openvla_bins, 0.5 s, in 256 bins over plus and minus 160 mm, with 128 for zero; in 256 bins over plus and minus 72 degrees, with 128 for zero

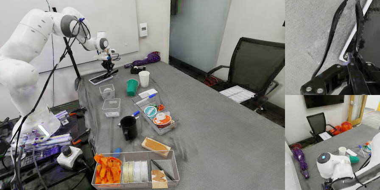R -310 -214 1333, 5 86 51, -92 -16 36, 5. Camera 621, -7 -82 -57

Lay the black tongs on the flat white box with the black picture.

88 125 139 130 136 136 1
